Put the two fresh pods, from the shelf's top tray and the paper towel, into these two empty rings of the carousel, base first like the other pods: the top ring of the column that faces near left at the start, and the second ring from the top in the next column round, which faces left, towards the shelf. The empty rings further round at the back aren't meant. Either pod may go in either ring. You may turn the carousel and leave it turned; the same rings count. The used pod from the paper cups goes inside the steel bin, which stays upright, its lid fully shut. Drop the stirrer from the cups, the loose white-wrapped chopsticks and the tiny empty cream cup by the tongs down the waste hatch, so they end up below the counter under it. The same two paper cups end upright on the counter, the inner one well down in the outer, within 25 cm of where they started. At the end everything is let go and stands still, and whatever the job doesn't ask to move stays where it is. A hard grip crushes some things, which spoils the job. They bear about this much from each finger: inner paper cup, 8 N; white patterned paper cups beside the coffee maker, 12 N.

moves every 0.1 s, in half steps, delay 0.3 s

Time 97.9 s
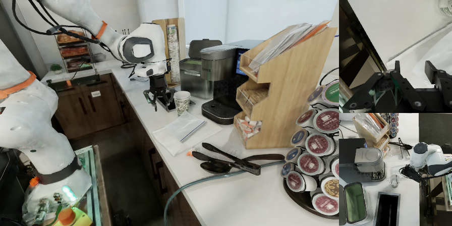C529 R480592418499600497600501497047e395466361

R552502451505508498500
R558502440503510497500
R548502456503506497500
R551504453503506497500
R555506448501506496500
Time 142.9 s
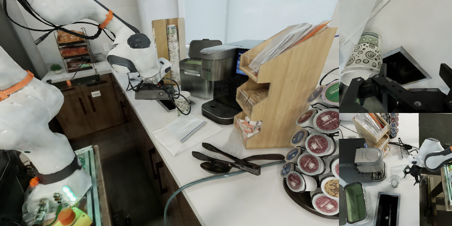C529 R480586438510581557402499518088e387467364

R576544489532500494500
R558538491520502497500
R550534490516502497500
R541530492511502498500
R536526489511502498500
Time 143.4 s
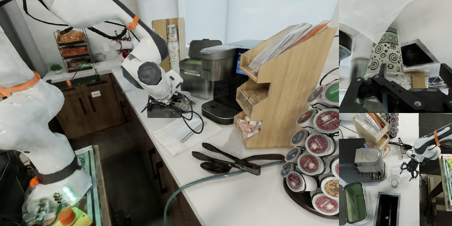C529 R492590435513563577402500517088e403467362

R533526486511502500500
R529528485509502499500
R528530482509502499500
R527530484508502501500
R525530484506502500500
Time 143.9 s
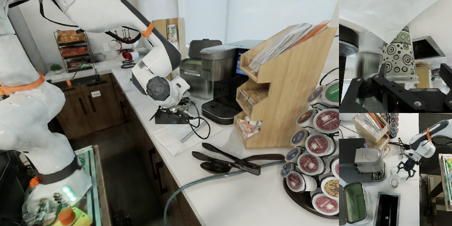C529 R498592436515554583402500517088e413469361

R521528484
R514526486
R507524486
R505522487
R504522484
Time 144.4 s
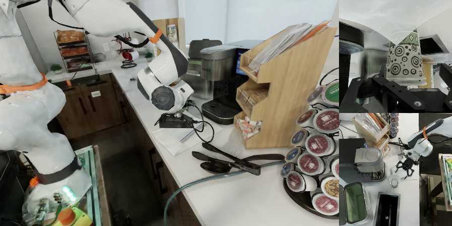C529 R501593435516549586402501517088e418471361

R504522484
R503520486
R502518488
R501512492
R501506496
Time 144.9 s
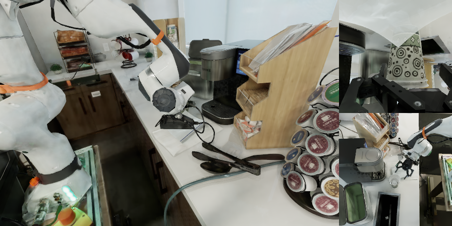C529 R502594435516549586402500518088e420471360

hold
hold
hold
hold
hold
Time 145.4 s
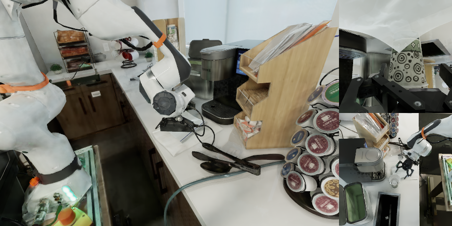C529 R502596434516549586402500518088e421472360

R496500501
R495500502
R495498502
R502504518
R512508532
R518514545
R523518553
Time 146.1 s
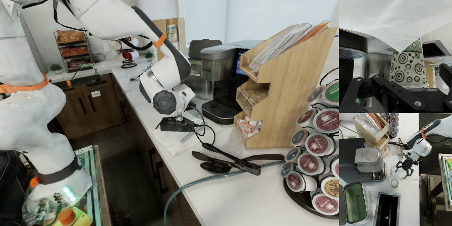C529 R502596433516550585402500519088e421472360

R523520555
R522520551503504503500
R519518541503504503500
R518516534504504501500
R516512527504506501500
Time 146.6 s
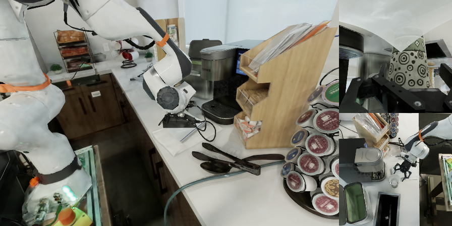C529 R504598441514551585401501516088e424473362

R515510524504506501500
R513510522
R509508522
R505508521
R504508518
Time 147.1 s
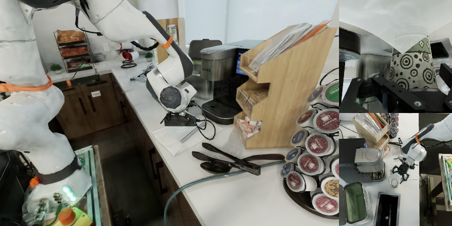C529 R505600446514551585401500516088e428475363

R504506512
R507506509
R509504505
R509504503
R509504503
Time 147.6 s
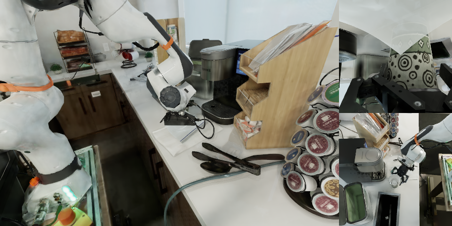C529 R504600449514551585401500516088e429476364

R509504503
R508504503
R505504504
hold
hold
hold
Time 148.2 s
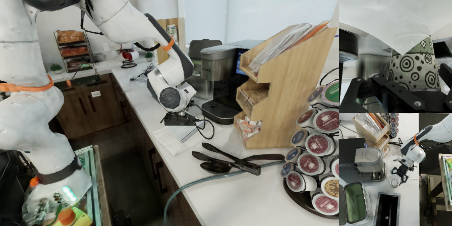C529 R505601449515550585402500518088e430476364

hold
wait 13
R499498497500500500490
R499498497500500500490
R499498497500500500494
hold
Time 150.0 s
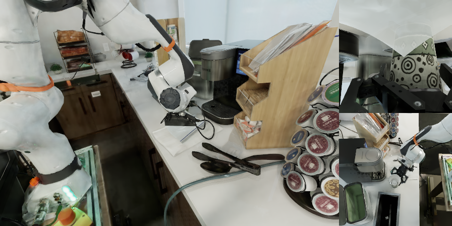C529 R506601450516550585402500518087e431476365

hold
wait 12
R499500502500500500509
R499500502500500500509
R499500502500500500506
hold
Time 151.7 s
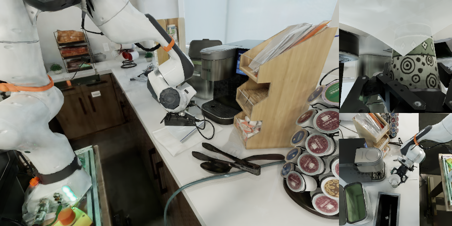C529 R505601449516550585402500518080e430476364

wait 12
R500500500500500500491
R500500500500500500491
R500500500500500500494
hold
hold
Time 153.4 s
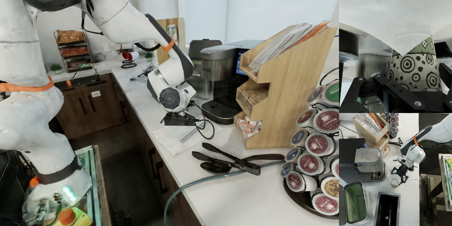C529 R505601449516550585402500518082e430476364

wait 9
R493462502
R486424503
R478394526500502513500
R468374546498502523500
R458374576498502535500
R455382596494504545500
R459392608494504551500
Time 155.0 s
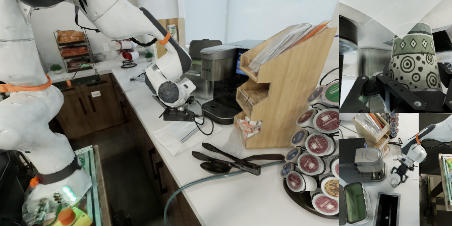C529 R505593452516549586402497520079e425474365

R469400614494506553500
R479404616494508553500
R486406616494508553500
R487408619495510556500
R488408621497508556500
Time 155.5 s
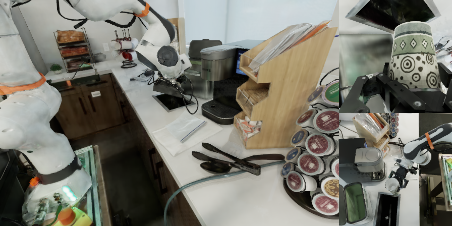C529 R496573468504552585406472521079e413470366

R498418625496508558500
R506428625498506559500
R521446618499504557500
R535462610500504553500
R541478593499502544500
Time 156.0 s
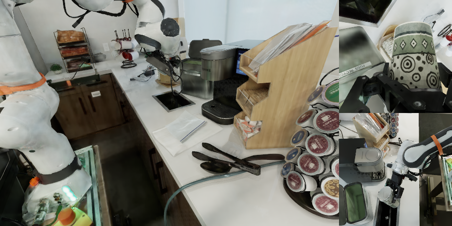C529 R489552492491553584424442529079e413470369

R550488590499502544500
R557494591499502544500
R557496584498500540500
R565502585498500540500
R570508583498500540500
